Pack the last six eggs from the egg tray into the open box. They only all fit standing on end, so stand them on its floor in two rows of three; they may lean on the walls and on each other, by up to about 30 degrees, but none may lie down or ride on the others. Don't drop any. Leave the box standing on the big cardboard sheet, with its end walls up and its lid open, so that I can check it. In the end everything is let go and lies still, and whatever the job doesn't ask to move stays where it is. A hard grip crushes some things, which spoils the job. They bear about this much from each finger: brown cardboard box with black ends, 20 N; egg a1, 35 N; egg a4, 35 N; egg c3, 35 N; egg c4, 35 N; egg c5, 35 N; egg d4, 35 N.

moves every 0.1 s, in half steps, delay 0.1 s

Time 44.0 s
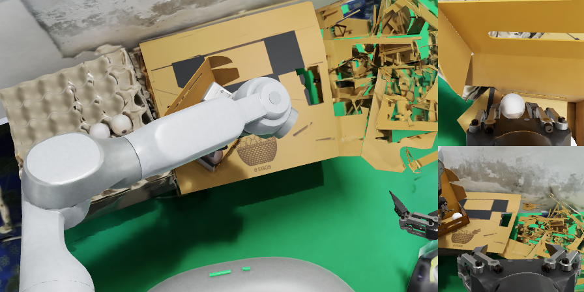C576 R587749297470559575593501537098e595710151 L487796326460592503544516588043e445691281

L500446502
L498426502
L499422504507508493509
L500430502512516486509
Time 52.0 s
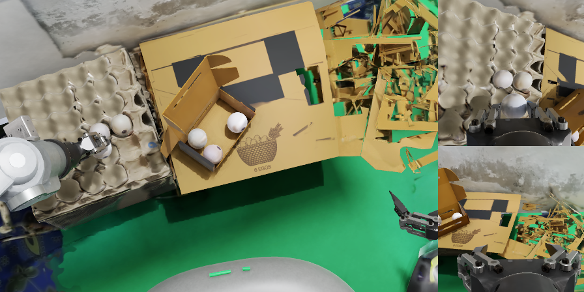C576 R587749297470559575593501537098e595710151 L442776316522592533583465542042e377670222

L569486465500490502500e507522509
L573492466498492502500
L569494465498492502500
L567496465500490502500
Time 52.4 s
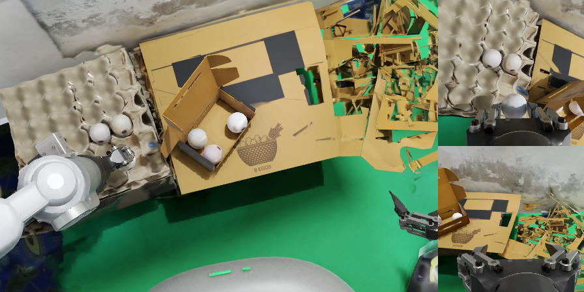C576 R587749297470559575593501537098e595710151 L455774309517593534580467550042e379674225

L566500463498490502500
L571502467498492502500
L570502477497492504500e532550547
L572502492497492504500e543556556
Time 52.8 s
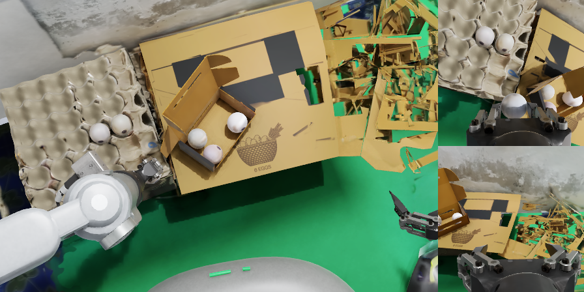C576 R587749297470559575593501537098e595710151 L469776302511594533576471558042e385681235

L573500510500488502500
L565502529500488502500
L557506538499490504500
L546504551499488506500
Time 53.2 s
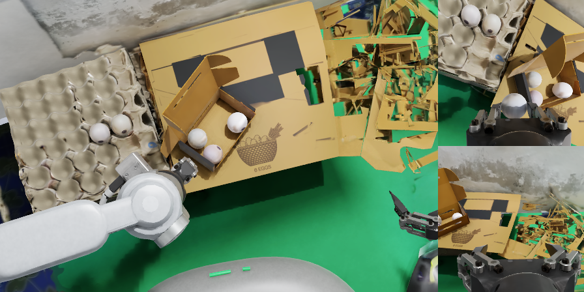C576 R587749297470559575593501537098e595710151 L482776304507594533572473563042e394690247

L543502556499488504500
L536502563499486504500e560524549
L531504565499486504500
L531504567499486504500
